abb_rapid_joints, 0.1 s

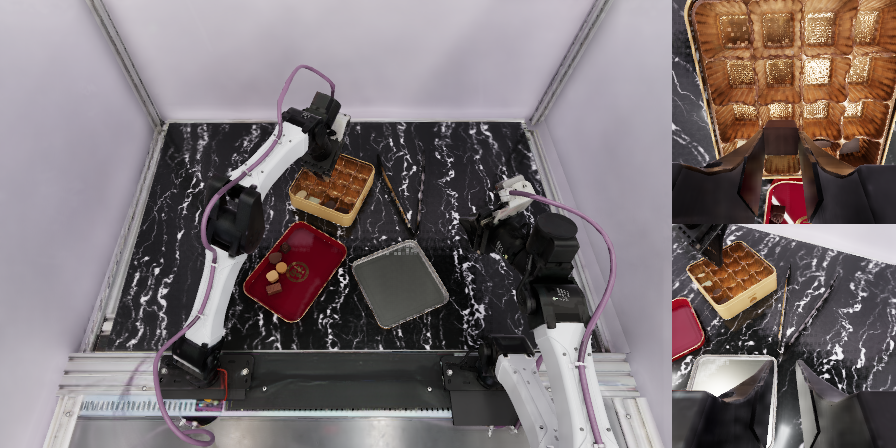R joints -1 32 37 -20 -25 -6, 248 -238 247, 88 41 -25, 43 -90 0, 22. L joints -27 137 129 -57 -1 -3, 480 63 94, 39 -18 -90, -42 -91 1, 28. Camera -186 22 938, 52 0 -86, 1 -100 0
T_ROB_R: MoveAbsJ [-0.7,32.4,36.6,-20.1,-24.8,-6.3], vmax, fine, tool0;
T_ROB_R: g_MoveTo 22.1;
T_ROB_L: MoveAbsJ [-27.2,137.4,129.4,-57.0,-0.6,-2.7], vmax, fine, tool0;
T_ROB_L: g_MoveTo 27.5;

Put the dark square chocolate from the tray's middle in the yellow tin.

T_ROB_R: g_MoveTo 21.7;
T_ROB_L: MoveAbsJ [-26.9,140.0,128.7,-57.4,-0.6,-2.5], vmax, fine, tool0;
T_ROB_L: g_MoveTo 20.6;
